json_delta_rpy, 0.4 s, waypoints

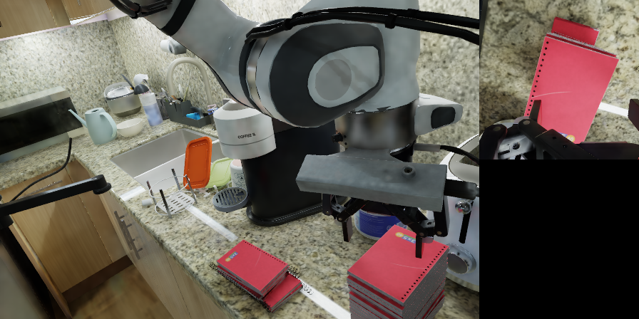R 619 -143 162, 2 -2 -100, -30 95 -2, 88. Camera 302 -333 498, 48 76 -43, 77 -60 -20

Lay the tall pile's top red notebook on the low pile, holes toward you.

{"arm": {"position": {"x": 12.1, "y": -18.3, "z": -6.0}, "rotation": {"roll": 1.2, "pitch": 1.4, "yaw": -17.0}}}
